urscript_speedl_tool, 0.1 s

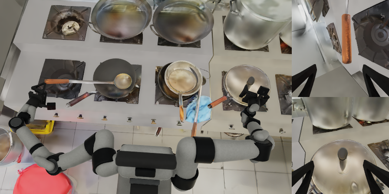R 609 1046 433, 32 30 90, 94 1 -34, 88. L -567 1050 433, 19 40 90, -30 89 -33, 81. Camera 1286, 0 94 35, 100 0 0

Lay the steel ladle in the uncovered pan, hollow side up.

halt
